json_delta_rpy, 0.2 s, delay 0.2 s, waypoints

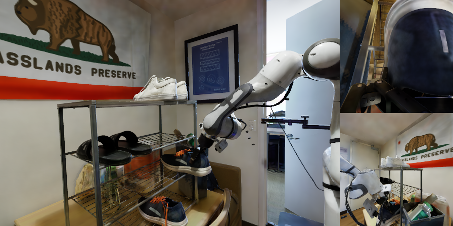R 571 -86 301, 50 4 -87, -8 100 0, 84. Camera 141 700 608, 60 -80 -5, -80 -60 -3

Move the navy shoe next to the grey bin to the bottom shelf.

{"arm": {"position": {"x": -7.3, "y": -1.5, "z": 13.8}, "rotation": {"roll": 0.3, "pitch": 0.0, "yaw": 0.6}, "grip": 0.51}}
